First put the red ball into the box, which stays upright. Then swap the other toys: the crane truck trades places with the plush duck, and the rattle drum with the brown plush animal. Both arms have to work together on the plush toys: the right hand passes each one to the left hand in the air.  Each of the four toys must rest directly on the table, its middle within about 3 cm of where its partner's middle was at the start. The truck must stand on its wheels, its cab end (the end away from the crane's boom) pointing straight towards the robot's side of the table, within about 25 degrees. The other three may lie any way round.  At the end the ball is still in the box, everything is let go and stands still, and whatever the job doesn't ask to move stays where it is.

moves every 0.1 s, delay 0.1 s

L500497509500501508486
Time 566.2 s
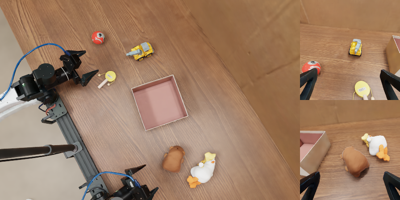C581 R503748222578538550550510414093 L444748332579528554557497418093

L501495518500501515486
L502492527499504519493
L505487530500509518500
L505495531499511515500
L506501530499514511500
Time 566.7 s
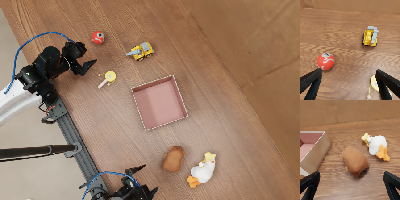C581 R503748222578538550550510414093 L441752343566551555562504421080

L505502525500514507500
L504504524500513504500
L502505526501512501500
L501507527500511501500
L503501518501510500500
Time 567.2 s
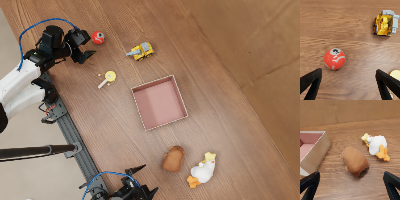C581 R503748222578538550550510414093 L438761355562565544556503417080

L503498515503509498500
L503495517505507496500
L501499517503506497500
L502499514502506497500
L502496513503506497500
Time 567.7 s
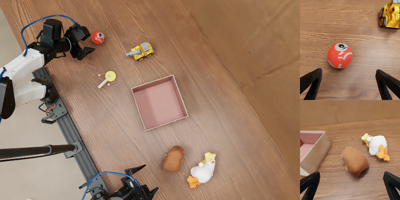C581 R503748222578538550550510414093 L436767360563567539553499415080

L503493513504505497500
L503492512504505497500
L503492512504504497500
L503493513504504497500
L503493513504504497500
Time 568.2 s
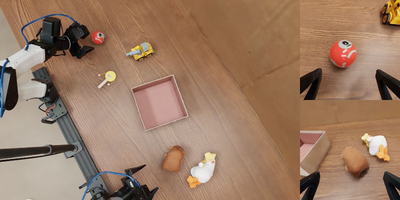C581 R503748222578538550550510414093 L434770362564568536551498414080

L504492511504504498500
L505489509505504498500
L505488509505503498500
L505488508505503497500
L505488508505503497500
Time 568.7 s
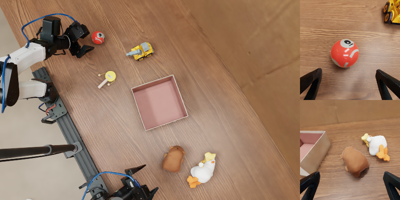C581 R503748222578538550550510414093 L434771363564568536551497414080

L505489508504503498500
L503491506503502498500
L502494504
hold
hold
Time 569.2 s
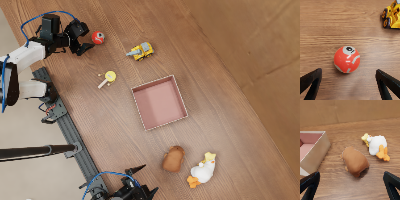C581 R503748222578538550550510414093 L435769365567565537549499413080

hold
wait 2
L505508506
L511516511501500500500
L514523510
L513524505497499501500
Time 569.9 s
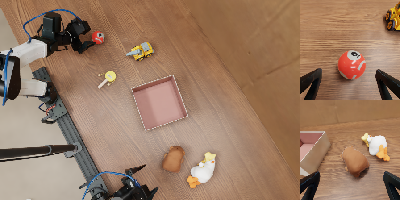C581 R503748222578538550550510414093 L437770369568562538548502412080

L510523502496498502500
L505516500497497502500
L504513500497497502500
L503512500498497502500
L503515499497497502500
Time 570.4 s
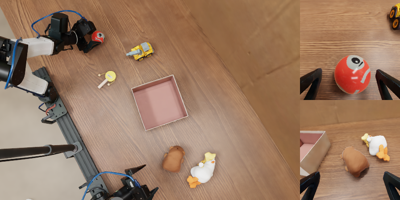C581 R503748222578538550550510414093 L441776371569562538547502412080

L503514499497497502500
L503514498497497502500
L503513499498497502500
L503513499498498502500
L501511497497498502500
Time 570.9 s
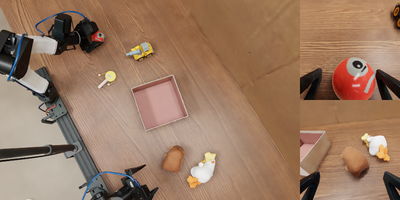C581 R503748222578538550550510414093 L443779372569562538547502412080

L500508496497498502500
L500505497498497502500
L500504498498497502500
L500504498498498502500
L500504498498498501500
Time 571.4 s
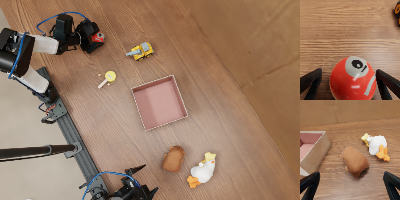C581 R503748222578538550550510414093 L443781372568563537547501412080

L500503498
L499503498
L499503498
L499503498
L499502498
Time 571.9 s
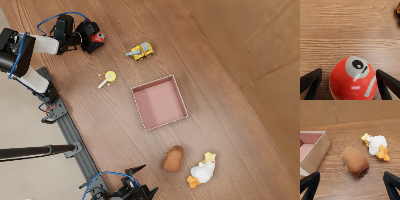C581 R503748222578538550550510414093 L443781372567564538549501413080

L500502498
L500502498
L500502498
L499501498
L499501498
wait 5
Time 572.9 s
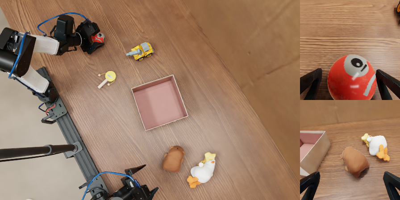C581 R503748222578538550550510414093 L443782372567565537549500413080

hold
hold
L500499500501500500460
L500499500501500500460
L500499500500500500460
L501499501500500500460
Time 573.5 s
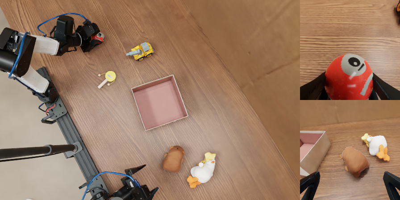C581 R503748222578538550550510414093 L443782371567564537549500413048

L501499501500500500460
L501499501500500500460
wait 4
L501498501
hold
L501498501
L501498502
L501498502
L501498502
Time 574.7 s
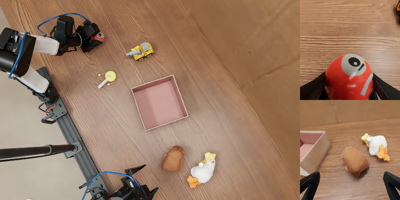C581 R503748222578538550550510414093 L443782371567565537549500413048

L500498502
L500498502
L500498502
R507498500499493501500 L501485496
R513497499498487502500 L502471490501500501490
R510499504497483503500 L503467492
R504495514499475501500 L510467492503500501490
R505488516500472497500 L514471487501500503490
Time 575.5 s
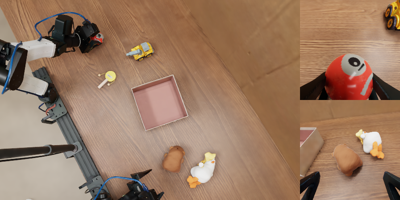C581 R509751218575544550551510414093 L444775367566566535547499412048

R507488513500474498500 L516471484500500503490
R507492513499474497500 L518470486501498503490
R509493511499475495500 L520472485501498504490
R512496508499476495500 L521473483500497504490
R508493507500482494500 L513481493501496503490
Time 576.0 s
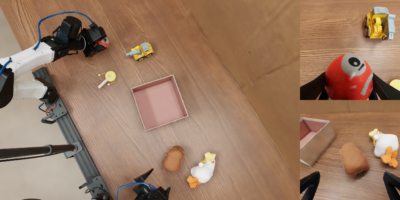C581 R513753219557549566570512430093 L453764356564571530542500409048

R510495506500482493500 L514482493501495503490
R512498504500482494500 L516483488500496504490
R516504502500481496500 L522478481500498504490
R510501502500485495500 L515481492501496502490
R509499502501487493500 L516483492501496502490
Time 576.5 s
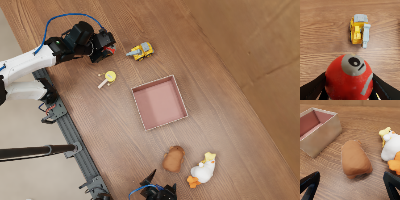C581 R517758220541552575582514445093 L461756347561575527540500408048

R510498502501488493500 L518485487500496504490
R510503502501489496500 L525483480499497505490
R507501502501492497500 L517489490500496503490
R507499501502493496500 L517494491500495504490
R507498501502493497500 L519496486499496506490
